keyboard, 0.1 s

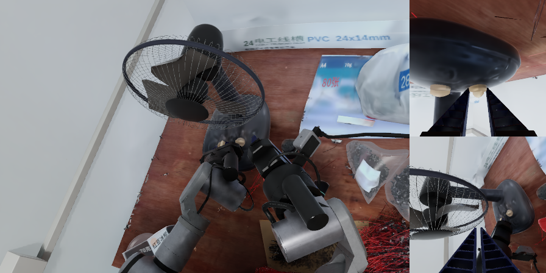R -148 709 381, -32 36 88, 34 91 -25, 9. L -299 918 490, -17 71 69, -97 0 -24, 30. Camera 984, -32 82 48, 93 36 0

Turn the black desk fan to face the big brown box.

R> a3 w6 j1 x1 L> x30
